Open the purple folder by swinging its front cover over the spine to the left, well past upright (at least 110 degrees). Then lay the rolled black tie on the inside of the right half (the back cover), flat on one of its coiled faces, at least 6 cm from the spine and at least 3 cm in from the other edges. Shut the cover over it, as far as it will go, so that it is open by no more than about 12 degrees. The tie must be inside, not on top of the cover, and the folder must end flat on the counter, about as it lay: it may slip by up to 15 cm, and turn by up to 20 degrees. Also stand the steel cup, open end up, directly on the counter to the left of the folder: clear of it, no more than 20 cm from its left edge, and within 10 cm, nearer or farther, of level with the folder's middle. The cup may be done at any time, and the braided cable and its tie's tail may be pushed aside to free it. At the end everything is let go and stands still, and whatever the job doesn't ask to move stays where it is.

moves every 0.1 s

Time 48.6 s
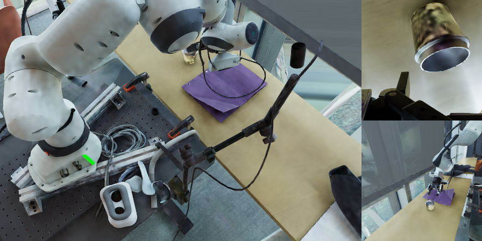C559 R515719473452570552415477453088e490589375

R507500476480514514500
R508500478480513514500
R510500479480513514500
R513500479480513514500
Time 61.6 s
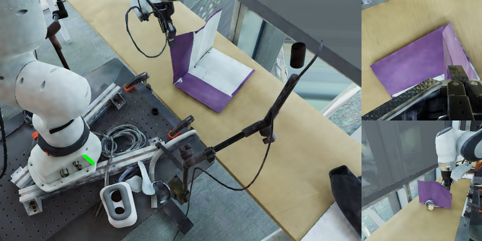C559 R491692450517596478464527589002e437552385

R505505512492500493498
R505505512492499493498
R507505511493499494498
R509505509495500495498
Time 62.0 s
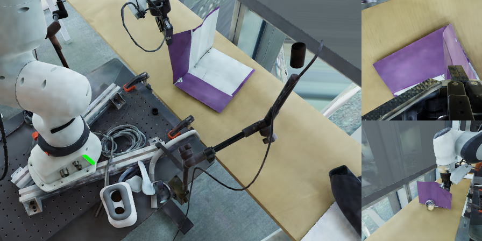C559 R489693451520595475464531588002e436553388

R511505507496500496498
R512505506496500496498
R512504506496500496498
R511504506496500496498
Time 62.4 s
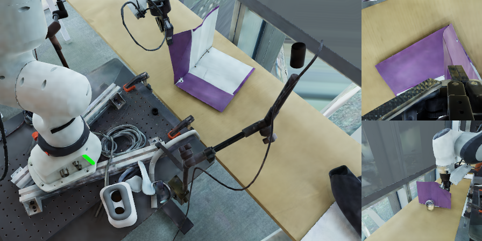C559 R489693451521594473464533587002e436554388

R509504507497501497498
R506503507
R504503506
R502502505
